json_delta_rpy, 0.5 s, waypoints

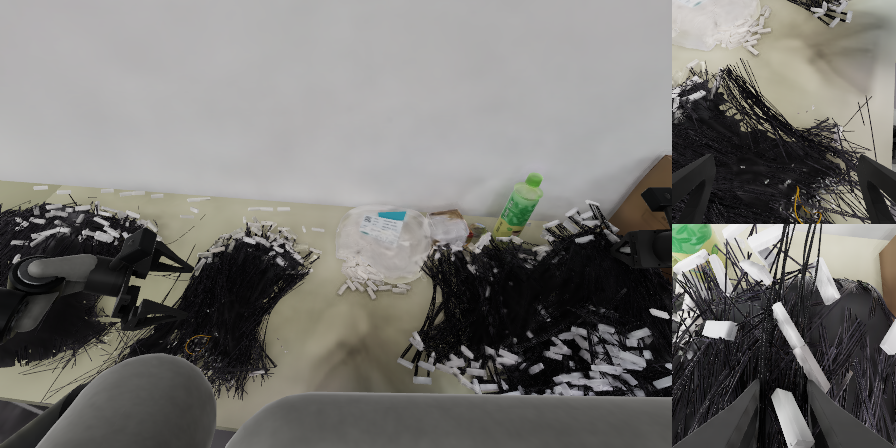R 496 -513 167, 58 1 -81, 2 -100 0, 29. L 372 327 197, 16 -80 -58, -98 -19 0, 89. Base. Camera 66 61 687, 69 1 -72, 1 -100 0

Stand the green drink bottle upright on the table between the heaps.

{"right": {"position": {"x": 0.4, "y": -0.4, "z": -0.2}, "rotation": {"roll": -0.1, "pitch": 0.0, "yaw": 0.0}, "grip": 0.64}}
